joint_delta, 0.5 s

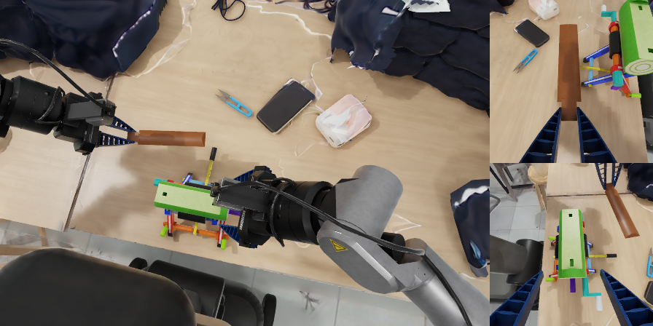R joints -35 -74 22 -136 78 -67 58, 249 -76 257, -4 64 -77, 100 6 0, 77. L joints -24 78 -25 -110 -67 -57 -31, 341 179 189, 13 -69 -71, -98 -21 3, 20. Camera 189 -120 911, 21 6 -98, 26 -97 0

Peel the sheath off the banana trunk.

R500500500500500500500501 L696419516690487580724480
